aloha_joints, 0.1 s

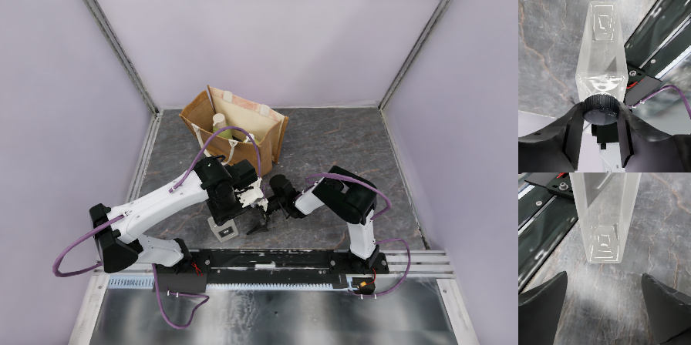R joints 49 117 41 50 -64 -23, 140 88 38, -43 89 -17, 90 43 -2, 77. L joints -55 79 75 -85 0 8, 112 157 177, -1 0 -100, -89 -46 1, 34. Camera -114 19 864, 49 2 -87, 0 -100 -2
[-0.952, 1.386, 1.303, -1.490, -0.009, 0.142, 0.40, 0.860, 2.043, 0.721, 0.873, -1.116, -0.393, 0.90]

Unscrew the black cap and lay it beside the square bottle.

[-0.952, 1.386, 1.303, -1.490, -0.009, 0.142, 0.00, 0.930, 2.094, 0.751, 1.038, -1.062, -0.256, 0.90]
